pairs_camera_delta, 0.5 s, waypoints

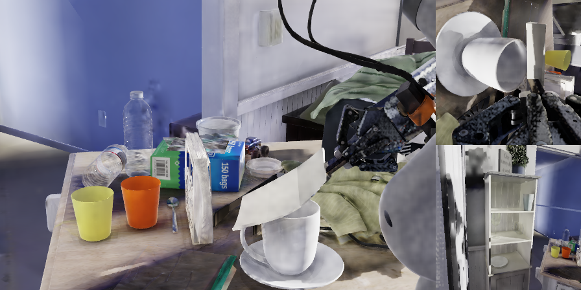R 178 34 935, -75 59 29, -65 -75 -16, 2. Camera 516, 0 -95 -32

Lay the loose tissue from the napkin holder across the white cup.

position x=+15 y=+34 z=+7 rotation rx=+0.5 ry=-0.5 rz=+1.6 grip=-2
